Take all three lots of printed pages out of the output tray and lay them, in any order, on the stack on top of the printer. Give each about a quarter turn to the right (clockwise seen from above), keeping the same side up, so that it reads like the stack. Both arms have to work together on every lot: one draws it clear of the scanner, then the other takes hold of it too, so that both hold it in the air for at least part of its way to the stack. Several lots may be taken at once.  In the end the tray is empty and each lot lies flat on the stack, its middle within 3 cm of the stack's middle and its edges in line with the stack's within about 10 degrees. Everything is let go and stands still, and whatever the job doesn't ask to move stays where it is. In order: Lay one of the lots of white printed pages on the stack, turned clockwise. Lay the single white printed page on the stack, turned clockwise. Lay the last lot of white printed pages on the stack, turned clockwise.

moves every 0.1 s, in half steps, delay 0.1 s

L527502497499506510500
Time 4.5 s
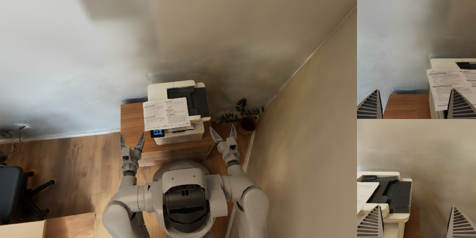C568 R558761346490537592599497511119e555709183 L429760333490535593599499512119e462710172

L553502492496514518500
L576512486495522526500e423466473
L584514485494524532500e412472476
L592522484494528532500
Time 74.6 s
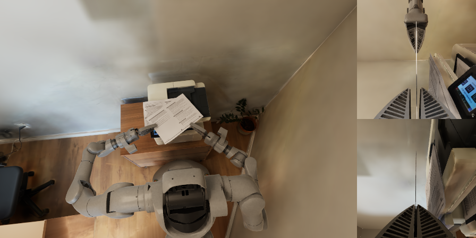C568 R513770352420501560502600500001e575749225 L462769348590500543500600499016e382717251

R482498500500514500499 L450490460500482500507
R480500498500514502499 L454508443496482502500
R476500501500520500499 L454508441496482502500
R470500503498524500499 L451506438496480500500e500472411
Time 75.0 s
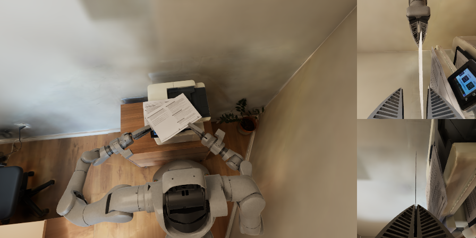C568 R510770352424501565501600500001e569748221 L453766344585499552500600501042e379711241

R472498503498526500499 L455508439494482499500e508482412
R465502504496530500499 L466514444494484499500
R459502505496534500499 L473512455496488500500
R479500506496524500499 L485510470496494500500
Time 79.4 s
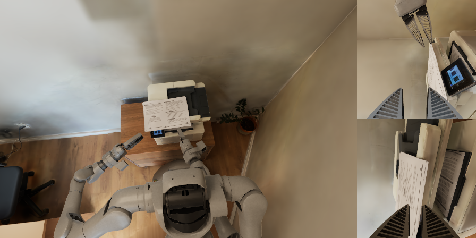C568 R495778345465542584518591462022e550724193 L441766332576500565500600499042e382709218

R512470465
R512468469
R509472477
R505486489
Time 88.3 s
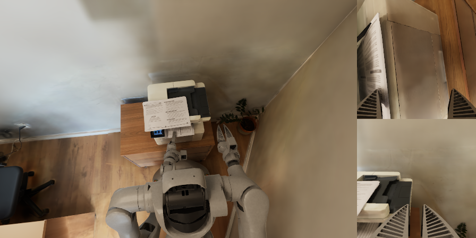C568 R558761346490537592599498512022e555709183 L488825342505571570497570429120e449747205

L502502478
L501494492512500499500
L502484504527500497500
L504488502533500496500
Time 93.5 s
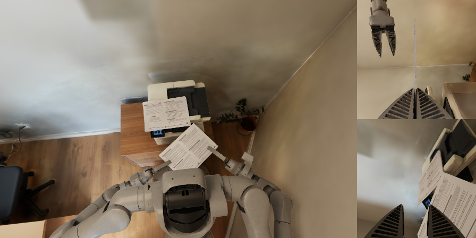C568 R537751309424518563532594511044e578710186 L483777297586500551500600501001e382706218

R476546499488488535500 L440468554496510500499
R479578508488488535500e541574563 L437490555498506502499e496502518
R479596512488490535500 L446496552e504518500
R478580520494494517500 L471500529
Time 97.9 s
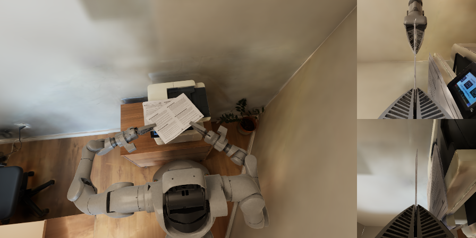C568 R513770353419499559501600502001e577750228 L461769349591501541500600499001e382718253

hold
R502502500500500500490 L494500495500498500540
L491498491500496500540
R492502499498506500499 L471492475500488498527
R484502500498514498499 L452492458500482498507
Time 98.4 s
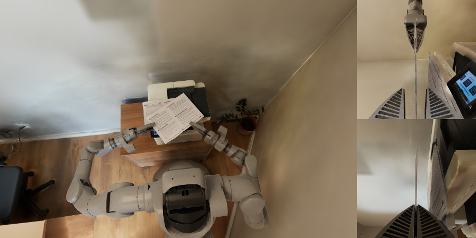C568 R513770354419499559500600502001e577750228 L460769349590501543499600500036e382717252

R478502496500514500499 L452504446496482500500
R472502497498518500499 L454506441496482500500
R466502498498524500499 L452504440496480500500
R468502498498524500499 L456506441496482500500
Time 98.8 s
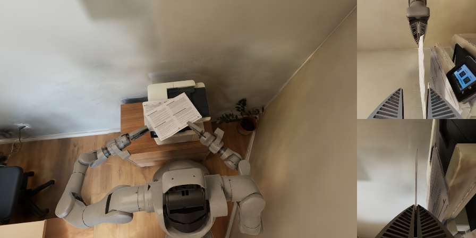C568 R509770354425501566502600501001e569748221 L449766343584500554500600502042e379710239

R464502500496530500499 L466508446494486497500e511490423
R455504503494532499499 L471504456496486498500e514504429
R476500501496524502499 L487506468496492498500
R484504502494520499499 L500508482
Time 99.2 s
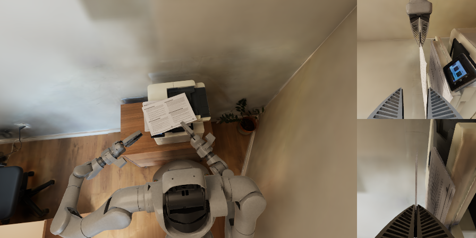C568 R499770354440503580503600498001e550740208 L440765334577500564500600501042e380706224

R475506503492518499499e467466470 L503502494
R477504504492518499499e479468471 Le510518485
R486508500492514497499 Le512522483
R488508499492510497499 L504498500
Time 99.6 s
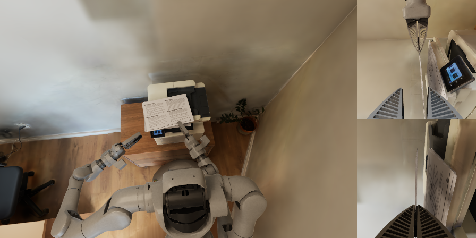C568 R494771355450507586503600494001e543734203 L439766333576501565500600499042e381707222

R490506501492510499499
R492504501492508499499e509492489
R492504501492506499499e521498488
R496504500496504498499
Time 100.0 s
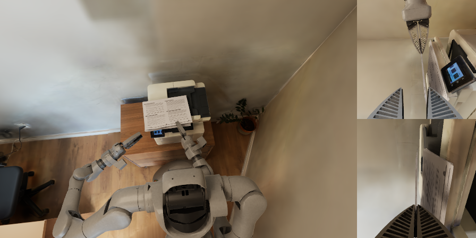C568 R492772355455513589503599488001e541731201 L440766333576500565500600500042e381708221

R494500501496504498499
R496502500e519504496 Le500500498
R496502500496504500499e519504496
R496502502
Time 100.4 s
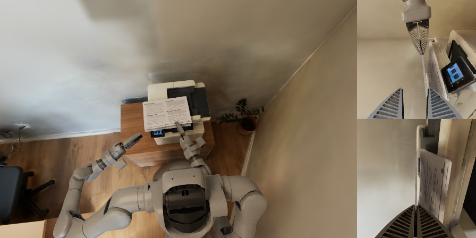C568 R491773355458516589504599484001e543730200 L440766333576500565500600500042e381708221

R496498502
hold
hold
hold
R496504502491500489523
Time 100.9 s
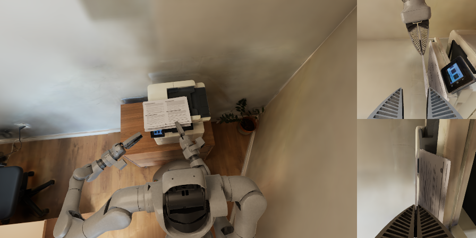C568 R491773356459516590504599484001e544731200 L440766333576500565500600500042e381708221

R495510506484498480523
R501500506491500489517e514508504 Le500500498
R498504504489500493500
R500520500479500490500
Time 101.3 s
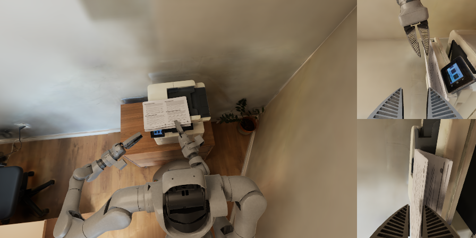C568 R490775356460528587513596475022e543731200 L440766333576500565500600500042e381709221

R500514502479500490500
R496510502483500492500
R501504492490498497500e514508504
R506498483e531500489
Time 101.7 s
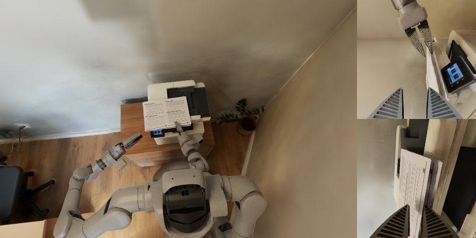C568 R491779356463542583519591462022e542732201 L440766333576500565500600500042e381709221

R514500467
R517502454
R520496446
R522490448
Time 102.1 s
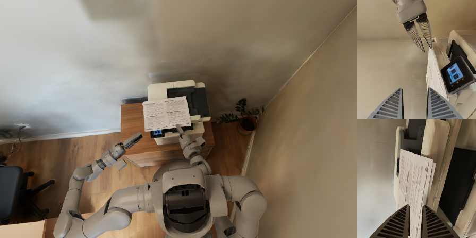C568 R493778350462542583519591463022e547729197 L440766333576500565500600500042e381709221

R516494466
R514484467
R516470466
R514466469
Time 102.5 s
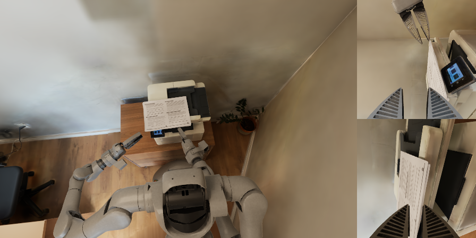C568 R497774343462542582519591462022e551722191 L440766333576500565500600500042e381709221

R509472477
R504486486
R501498492
hold
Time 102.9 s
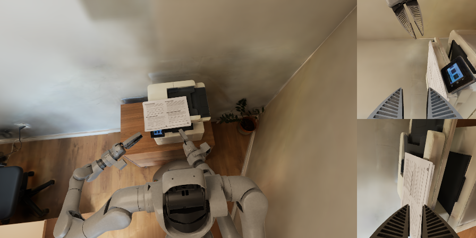C568 R498770339462542582519591462022e553717187 L440766333576500565500600500042e381709221

hold
hold
hold
hold
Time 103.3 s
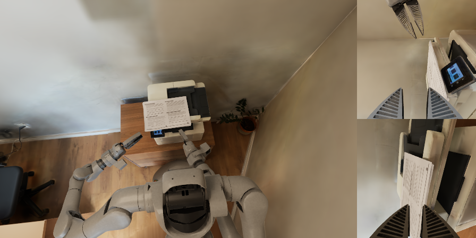C568 R498770339462542582519591462022e554717187 L440766333576500565500600500042e381709221

hold
hold
hold
hold
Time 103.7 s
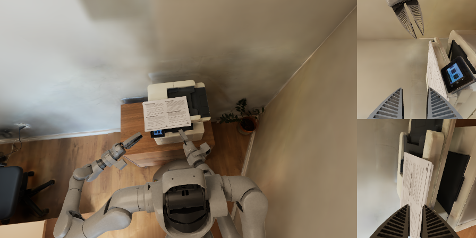C568 R498770339462542582519591462022e554717187 L440766333576500565500600500042e381709221

hold
hold
hold
hold
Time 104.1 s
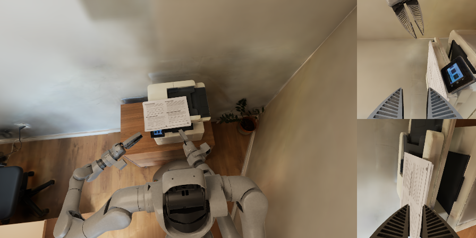C568 R498770339462542582519591462022e554717187 L440766333576500565500600500042e381709221

done
